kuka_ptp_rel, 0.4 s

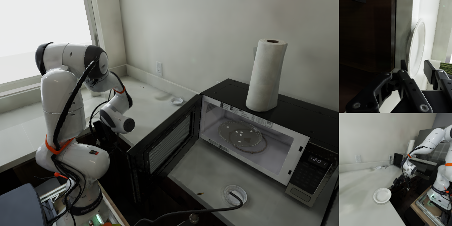R joints 34 8 8 -150 117 129 -71, 272 441 36, -7 89 -45, -5 44 89, 34. Camera -76 -587 751, 56 64 -53, 75 -66 0

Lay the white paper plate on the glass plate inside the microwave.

PTP_REL {A1 -0.18, A2 0.31, A3 0.00, A4 -0.13, A5 0.51, A6 -0.36, A7 -0.53}
GRIP(34.4)
